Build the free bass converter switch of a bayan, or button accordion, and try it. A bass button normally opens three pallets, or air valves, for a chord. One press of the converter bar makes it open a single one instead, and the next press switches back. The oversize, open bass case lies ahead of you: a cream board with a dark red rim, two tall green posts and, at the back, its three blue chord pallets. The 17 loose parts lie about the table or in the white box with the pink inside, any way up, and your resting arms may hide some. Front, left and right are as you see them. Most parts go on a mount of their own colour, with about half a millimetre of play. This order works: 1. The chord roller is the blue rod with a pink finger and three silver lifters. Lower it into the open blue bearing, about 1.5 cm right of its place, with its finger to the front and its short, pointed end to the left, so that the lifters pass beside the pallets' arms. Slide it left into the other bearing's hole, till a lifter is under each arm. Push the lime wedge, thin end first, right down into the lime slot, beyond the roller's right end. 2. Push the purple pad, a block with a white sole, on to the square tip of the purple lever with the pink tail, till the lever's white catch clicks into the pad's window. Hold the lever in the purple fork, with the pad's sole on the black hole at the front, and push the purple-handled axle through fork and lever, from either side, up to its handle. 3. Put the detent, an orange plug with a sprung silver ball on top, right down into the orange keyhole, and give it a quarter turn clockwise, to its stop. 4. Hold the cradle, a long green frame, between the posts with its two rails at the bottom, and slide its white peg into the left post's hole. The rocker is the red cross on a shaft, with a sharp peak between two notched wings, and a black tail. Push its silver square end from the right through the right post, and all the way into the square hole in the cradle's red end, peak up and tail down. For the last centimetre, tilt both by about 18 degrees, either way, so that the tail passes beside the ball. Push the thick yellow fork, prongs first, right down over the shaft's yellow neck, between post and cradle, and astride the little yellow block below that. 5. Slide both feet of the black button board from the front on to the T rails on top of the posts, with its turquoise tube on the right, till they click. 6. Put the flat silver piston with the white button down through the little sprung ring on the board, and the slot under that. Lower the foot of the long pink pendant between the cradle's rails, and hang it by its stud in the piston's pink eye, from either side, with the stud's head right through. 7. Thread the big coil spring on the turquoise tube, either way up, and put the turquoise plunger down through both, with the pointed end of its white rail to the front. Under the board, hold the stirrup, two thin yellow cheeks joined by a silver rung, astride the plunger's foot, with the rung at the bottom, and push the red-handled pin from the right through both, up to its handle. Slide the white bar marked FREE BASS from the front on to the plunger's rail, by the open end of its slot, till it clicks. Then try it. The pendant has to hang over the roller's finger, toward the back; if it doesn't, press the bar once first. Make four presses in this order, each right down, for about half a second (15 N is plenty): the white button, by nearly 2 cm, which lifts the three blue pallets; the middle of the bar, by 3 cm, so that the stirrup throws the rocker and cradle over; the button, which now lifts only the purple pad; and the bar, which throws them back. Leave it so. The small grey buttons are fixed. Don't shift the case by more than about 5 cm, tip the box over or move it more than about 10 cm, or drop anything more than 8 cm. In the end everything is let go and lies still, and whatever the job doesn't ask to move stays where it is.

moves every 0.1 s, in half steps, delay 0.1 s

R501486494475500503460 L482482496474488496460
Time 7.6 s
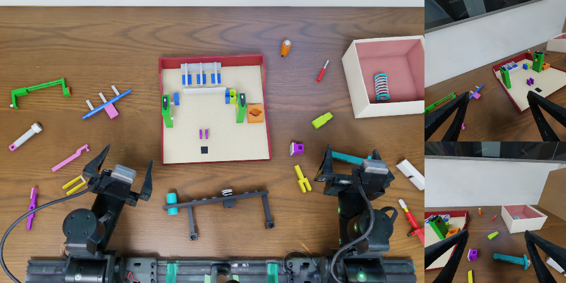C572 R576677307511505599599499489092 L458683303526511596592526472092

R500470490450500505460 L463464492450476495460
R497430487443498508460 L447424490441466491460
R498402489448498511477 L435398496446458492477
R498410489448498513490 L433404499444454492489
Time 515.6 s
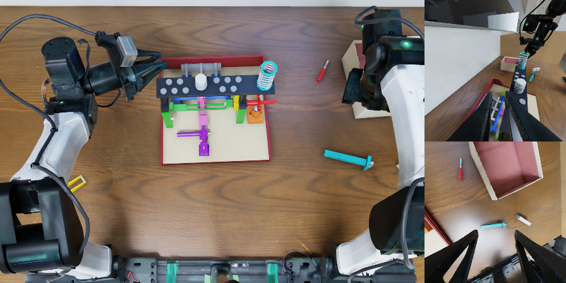C572 R589675331530594516589478460060 L474660346590511543543500410021

R532560456512592546500
R528560455511594543500
R523560452509594543500
R519556451507594543500
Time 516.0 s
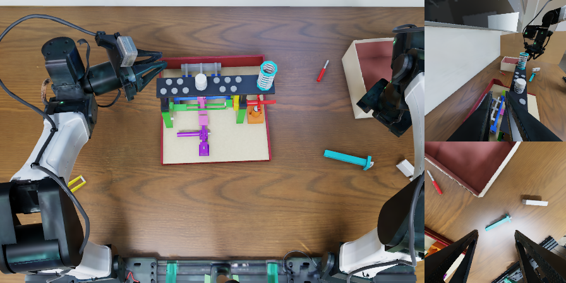C572 R596685324519598508563494423060 L474660346590511543543500410021

R517554452507594543500
R512552454505594540500
R508552453505596540500
R505556452503594540500
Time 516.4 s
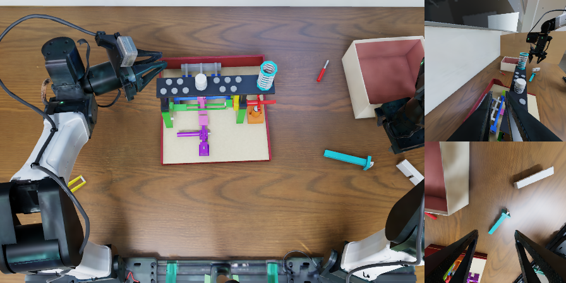C572 R601693316505600503521502402060 L474660346590511543543500410021

R503558451501594541500
R488568469501568533500
R474578488503544523500
R469560493502522519500
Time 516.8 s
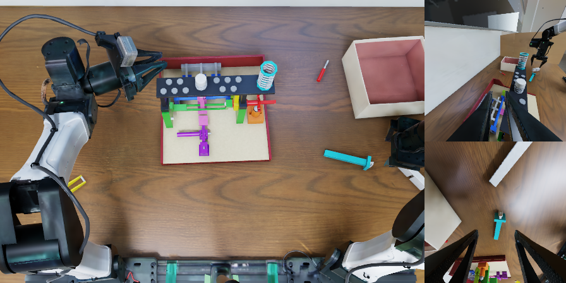C572 R604703311494600504479503402060 L474660346590511543543500410021

R474534488498514516500
R481514494502508511500
R484510497502506509500
R485510495502504509500
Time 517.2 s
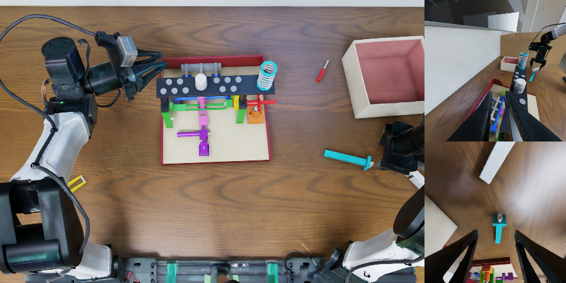C572 R602707310491599504473501404060 L474660346590511543543500410021

R485510493502504509500
R489508495503502507500
R492502498
hold
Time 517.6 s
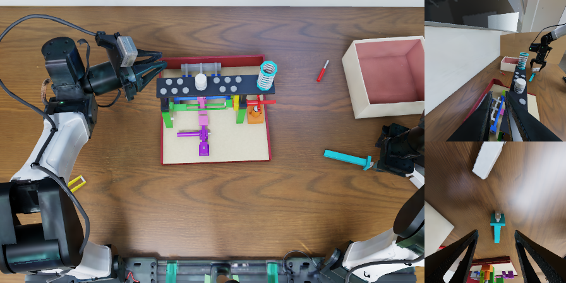C572 R600709310487599504472501404060 L474660346590511543543500410021

hold
R502496500
R504496501
R504496501
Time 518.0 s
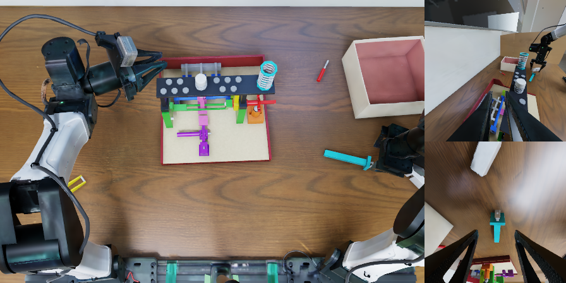C572 R600709310486599505471501404060 L474660346590511543543500410021

R504496501
R504496499
R504496501
R502496500
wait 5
R498516500
R498530500
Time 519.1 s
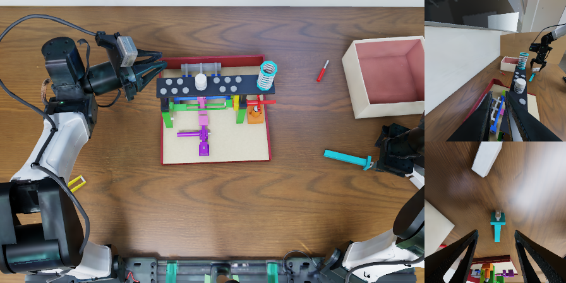C572 R600709310487599506471502404060 L474660346590511543543500410021

R495536495
R491536494
R491534494495500503500
R491534494493502505500
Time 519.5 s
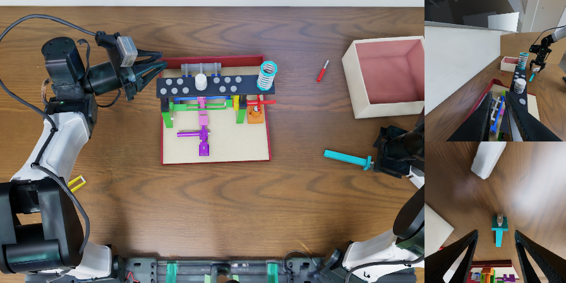C572 R600712310488599508471505404060 L474660346590511543543500410021

R489532493493500505500
R489534493493500505500
R487536493492500507500
R487536495490500506500
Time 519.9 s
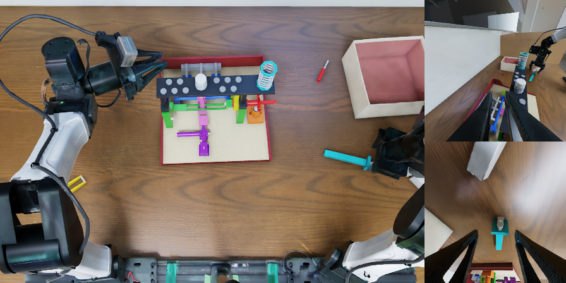C572 R600714310489599509471506405060 L474660346590511543543500410021

R487534495490500506500
R489528493493500505500
R489522493493498505500
R489520493493498505500
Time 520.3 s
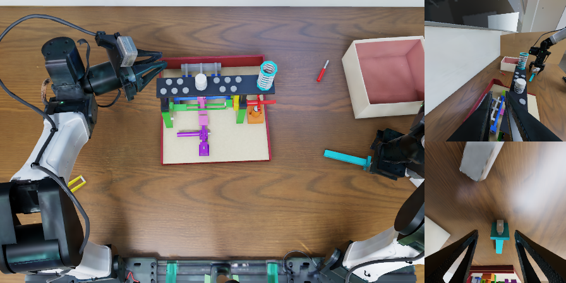C572 R600717310489599509470505405060 L474660346590511543543500410021

R491518494493498505500
R491518494493498505500
R491516496493498503500
R492510498
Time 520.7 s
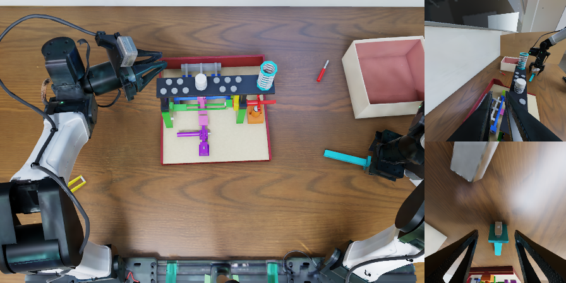C572 R600718310487599507470503405060 L474660346590511543543500410021

R494504499
hold
hold
hold
R500500500500500500460
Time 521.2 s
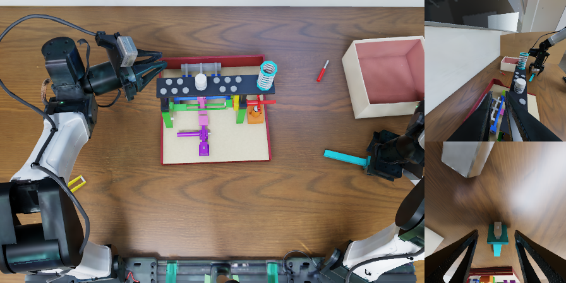C572 R599719310487599506471502404060 L474660346590511543543500410021

R500500500500500500460
R500500500500500500462
R500500500500500500472
R500500500500500500472
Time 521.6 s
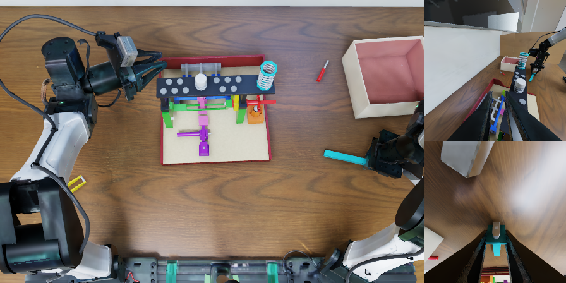C572 R599719310487599506471502404030 L474660346590511543543500410021

R500500500500500500472
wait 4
R500478500 L515482479495492505500
R500454500 L532464456489486512500
R502420511505494495490 L550436433489476524500
R509388535517488487490 L558422425495470534500
